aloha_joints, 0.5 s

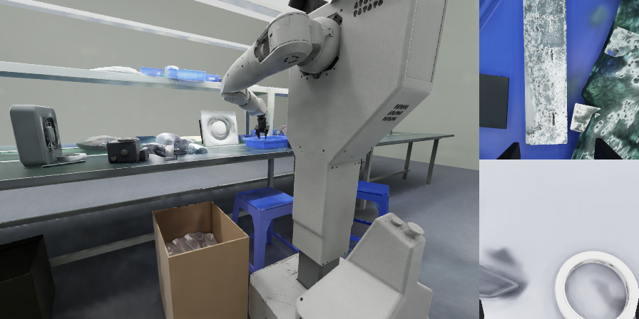R joints -108 -28 85 40 -97 -53 -12, 945 -254 595, 83 9 -54, 11 -99 0, 89. L joints 79 3 -96 -56 94 53 -13, 728 -205 67, 31 -29 -91, -72 -69 -3, 43. Camera -498 652 206, 86 -47 -20, -48 -88 0
[1.379, 0.047, -1.671, -0.984, 1.646, 0.927, -0.232, 0.47, -1.891, -0.489, 1.492, 0.703, -1.698, -0.933, -0.211, 0.99]

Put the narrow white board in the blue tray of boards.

[1.551, 0.177, -1.700, -1.228, 1.924, 0.949, -0.405, 1.00, -1.891, -0.489, 1.492, 0.703, -1.698, -0.933, -0.211, 1.00]
